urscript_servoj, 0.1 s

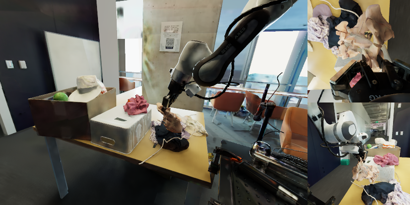R joints -41 25 26 -124 -30 167 10, 637 -141 273, 36 -5 -93, 2 100 -5, 36. Camera 379 427 503, 48 -82 -31, -85 -52 5
servoj([-0.7190, 0.4306, 0.4505, -2.1630, -0.5309, 2.9154, 0.1692])
rq_move(153)

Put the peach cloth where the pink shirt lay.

servoj([-0.5471, 0.4692, 0.3117, -2.0792, -0.6436, 2.9679, 0.3289])
rq_move(255)
